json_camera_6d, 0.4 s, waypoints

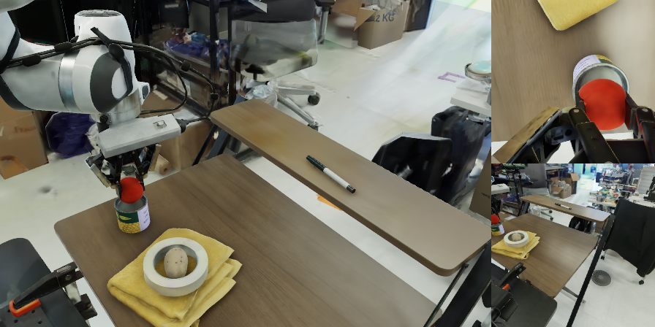R -228 50 904, 0 83 56, -83 31 -46, 39. Camera 638, 0 -83 -56
{"arm": {"position": [-0.228, 0.050, 0.904], "rotation": [0.556, 0.467, -0.687, -0.831, 0.313, -0.460], "gripper": 0.039}}

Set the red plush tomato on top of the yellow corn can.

{"arm": {"position": [-0.228, 0.056, 0.910], "rotation": [0.557, 0.466, -0.687, -0.830, 0.311, -0.462], "gripper": 0.007}}
